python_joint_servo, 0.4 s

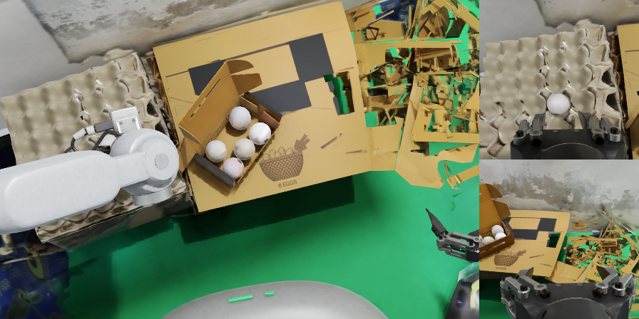R joints -111 78 72 136 15 -36 -41, 298 -336 381, 78 21 -60, 25 -97 -1, 97. L joints -26 -52 93 -101 -141 -2 -67, 488 221 252, 35 28 -89, 21 -95 -22, 51. Camera 153 32 1382, 25 -3 -97, -12 -99 0
right.servo_j([-1.932, 1.359, 1.262, 2.374, 0.262, -0.623, -0.722])
right.gripper.move(0.097)
left.servo_j([-0.456, -0.912, 1.629, -1.756, -2.468, -0.032, -1.165])
left.gripper.move(0.051)

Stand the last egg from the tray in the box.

left.servo_j([-0.415, -0.921, 1.624, -1.633, -2.497, 0.041, -1.090])
left.gripper.move(0.052)
